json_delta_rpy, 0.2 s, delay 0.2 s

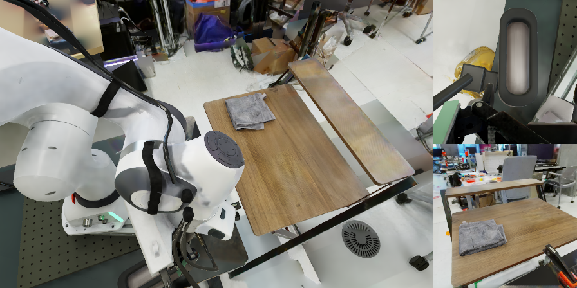R 135 -216 231, -42 -8 -90, -23 97 2, 88. Camera 209 -374 833, 17 55 -82, 96 -29 0

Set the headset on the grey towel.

{"arm": {"position": {"x": -3.1, "y": -2.2, "z": -4.0}}}
